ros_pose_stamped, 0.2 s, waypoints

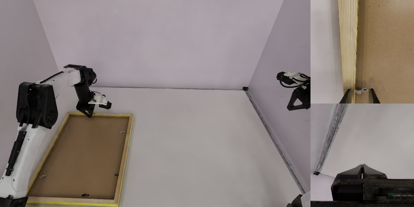R 327 -470 257, 28 17 -95, -50 87 1, 0. L 503 323 35, 4 0 -100, -100 -4 -4, 24. Camera -168 3 688, 76 0 -65, 1 -100 1
right_pose: {position: {x: 0.3268, y: -0.4702, z: 0.2568}, orientation: {x: -0.254, y: 0.953, z: 0.047, w: 0.157}}
right_gripper: {position: 0.0000}
left_pose: {position: {x: 0.5028, y: 0.3230, z: 0.0349}, orientation: {x: -0.721, y: 0.693, z: -0.013, w: 0.012}}
left_gripper: {position: 0.0241}

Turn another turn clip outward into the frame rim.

right_pose: {position: {x: 0.3272, y: -0.4698, z: 0.2564}, orientation: {x: -0.253, y: 0.954, z: 0.048, w: 0.153}}
left_pose: {position: {x: 0.4829, y: 0.2863, z: 0.0598}, orientation: {x: -0.739, y: 0.673, z: -0.026, w: 0.018}}
left_gripper: {position: 0.0252}
